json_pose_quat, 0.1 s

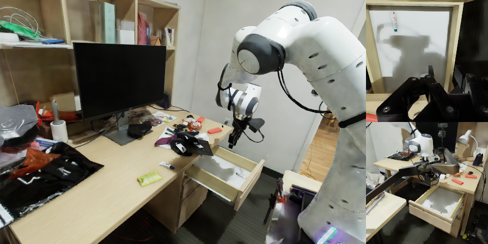R 409 -351 65, 8 -1 -100, 5 100 0, 40. Camera 178 585 590, 47 -78 -42, -83 -55 10
{"arm": {"position": [0.409, -0.351, 0.065], "rotation": [0.040, 0.027, 0.999, -0.002], "gripper": 0.040}}

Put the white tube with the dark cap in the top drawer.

{"arm": {"position": [0.437, -0.280, 0.089], "rotation": [0.043, 0.031, 0.999, -0.005], "gripper": 0.041}}
